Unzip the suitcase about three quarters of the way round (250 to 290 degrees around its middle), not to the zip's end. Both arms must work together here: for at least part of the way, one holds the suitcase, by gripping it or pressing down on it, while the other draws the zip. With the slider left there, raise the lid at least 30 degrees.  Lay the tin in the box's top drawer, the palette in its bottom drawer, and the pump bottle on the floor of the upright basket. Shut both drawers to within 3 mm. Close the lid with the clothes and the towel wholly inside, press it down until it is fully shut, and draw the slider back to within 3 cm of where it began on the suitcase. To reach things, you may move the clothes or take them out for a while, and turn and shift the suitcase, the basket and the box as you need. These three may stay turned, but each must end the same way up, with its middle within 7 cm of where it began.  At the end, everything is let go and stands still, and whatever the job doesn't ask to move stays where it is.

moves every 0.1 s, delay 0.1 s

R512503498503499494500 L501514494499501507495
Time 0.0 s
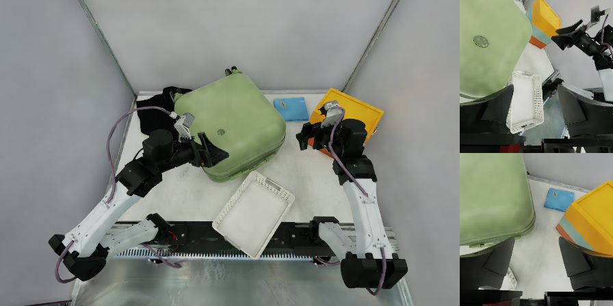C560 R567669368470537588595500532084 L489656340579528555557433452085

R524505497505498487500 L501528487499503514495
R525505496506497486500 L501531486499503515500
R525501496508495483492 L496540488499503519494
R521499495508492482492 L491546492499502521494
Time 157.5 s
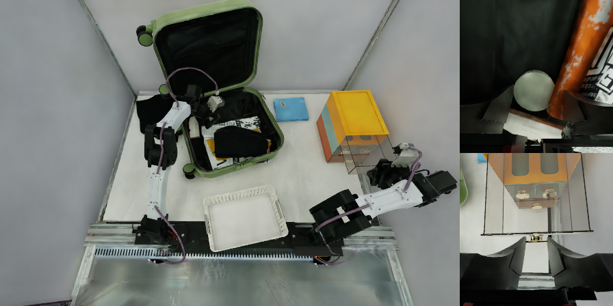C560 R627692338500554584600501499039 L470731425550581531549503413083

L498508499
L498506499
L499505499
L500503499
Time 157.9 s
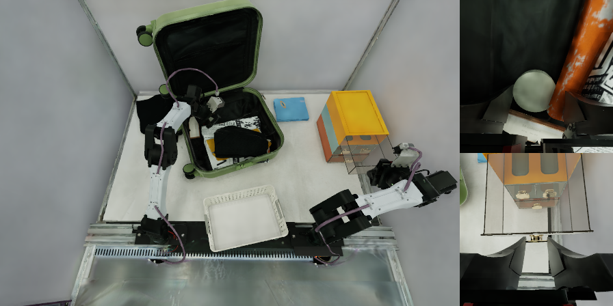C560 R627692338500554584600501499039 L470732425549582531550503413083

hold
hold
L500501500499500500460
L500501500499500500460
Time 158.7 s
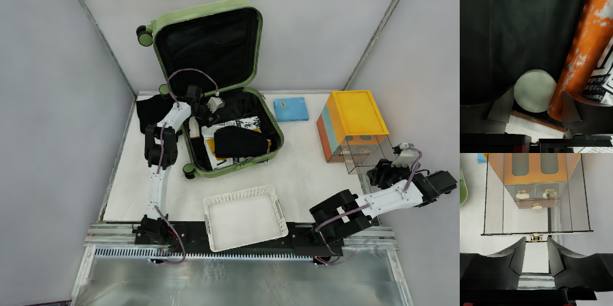C560 R627692338500554584600501499039 L469732425549582531550503413076

hold
hold
hold
hold
L501499499
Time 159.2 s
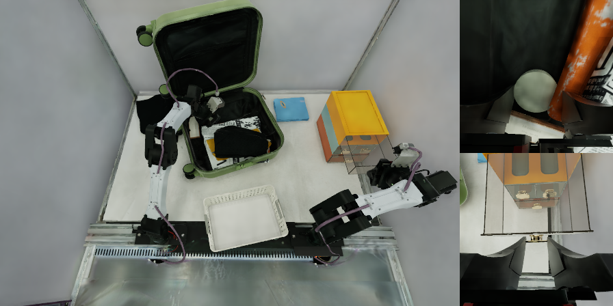C560 R627692338500554584600501499039 L469732425548582531550503413076

L501496499
L502492500
L503488500
L503484500
L504480500
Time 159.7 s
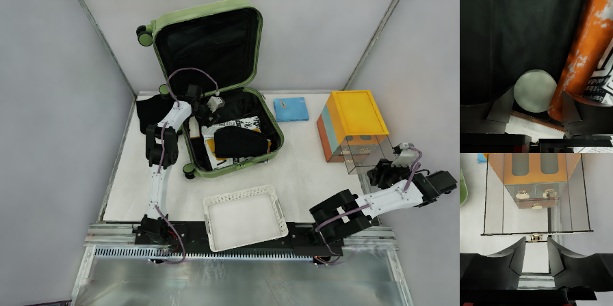C560 R627692338500554584600501499039 L470732425548583529550502413076

L503480501
L502481503
L501483504503500499490
L500485504503499499490
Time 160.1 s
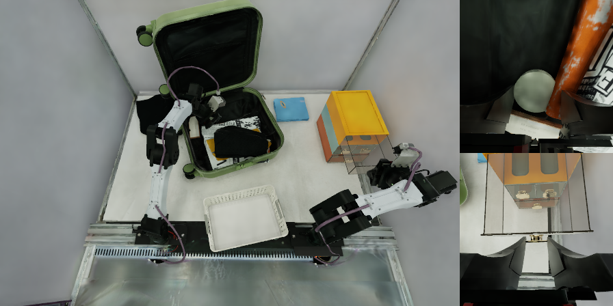C560 R627692338500554584600501499039 L470731424548583528550500413076

L501485505504499499490
L501485505504500499490
L501485505504500499490
L501485505504500499490
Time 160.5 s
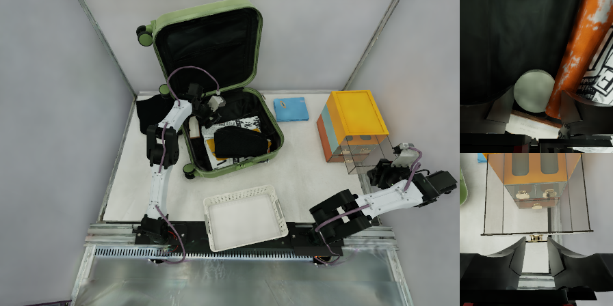C560 R627692338500554584600501499039 L470731424548583528550500413076

L501486505504500499490
L500487503504500499490
L500488503503500500490
L500488503503500500490
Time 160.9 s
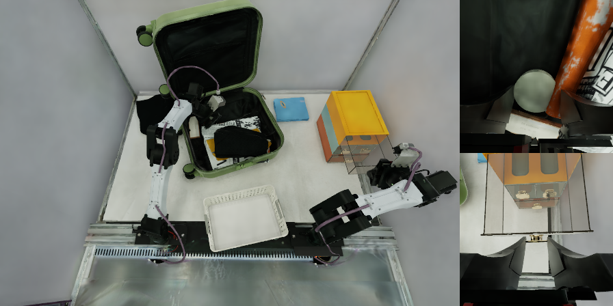C560 R627692338500554584600501499039 L470730424548583528550500413076

L500489503503500500490
L500491502
L501494502
L501498501
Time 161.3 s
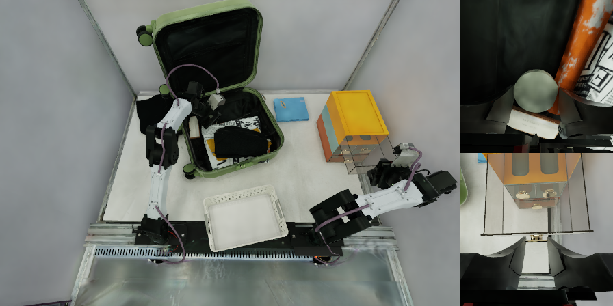C560 R627692338500554584600501499039 L470728425548582530550502413076

L500502501
L500504500
L500504500
L501504500
L500504500
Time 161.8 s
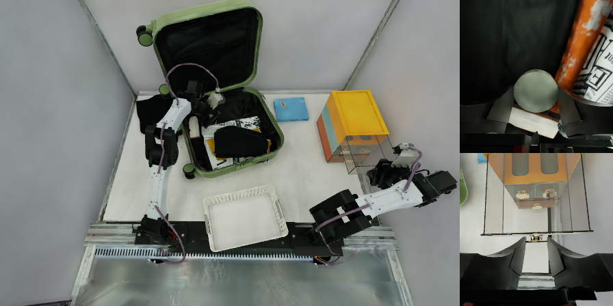C560 R627692338500554584600501499039 L470726425548582531550503414076

L500504499
L500504499
L500504499
L500504499
L500491500501500501490
L500478500503500501490
L499465499506500502490
L497452497508500502490
L498437492510500503490
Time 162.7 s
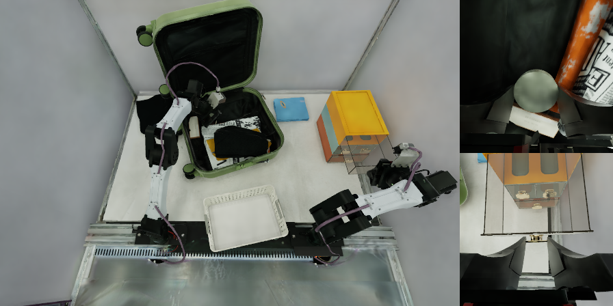C560 R627692338500554584600501499039 L471724426547582533550506414076

L500428488512500504490
L507432480511501505490
L513441475509501505490
L520465467503500503490
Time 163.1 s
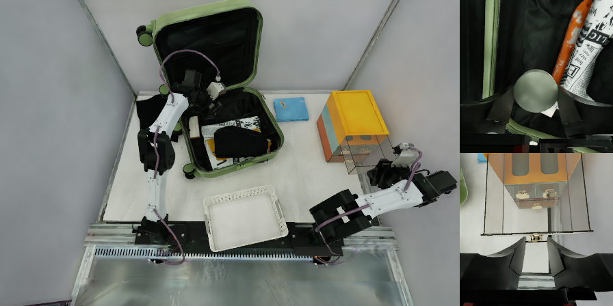C560 R627692338500554584600501499039 L473702424546577545550519415076

L523488462497499502490
L524504461493498500490
L516507474494497500490
L516504476496496499490
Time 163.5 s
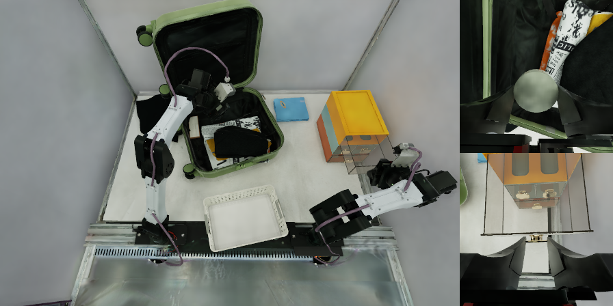C560 R627692338500554584600501499039 L482696413546577544547521414076

L518499476498496497490
L524497469498496497490
L521493477499497496490
L523492478500497496490
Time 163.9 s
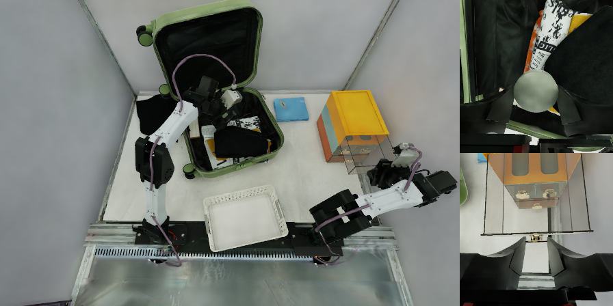C560 R627692338500554584600501499039 L488697404547579540547516413076

L522496478499496496490
L524500471498495497490
L520499477498496497490
L523497477499497497490
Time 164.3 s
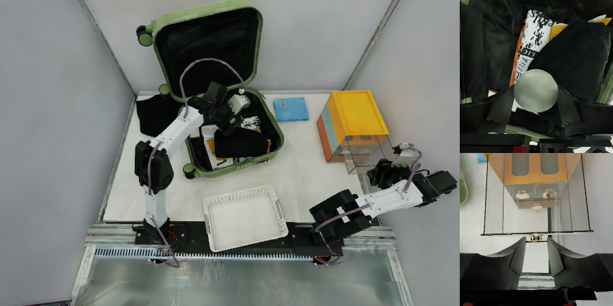C560 R627692338500554584600501499039 L496697396548578539548514413076

L522496478499496496490
L525498473498495496490
L519499478498496497490
L522498477498496497490
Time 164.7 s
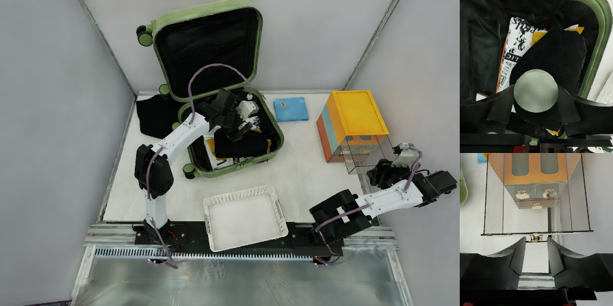C560 R627692338500554584600501499039 L504696387550578537548511413076

L522498477498496496490
L525499472498495496490
L520499477499496497490
L522498478499496497490
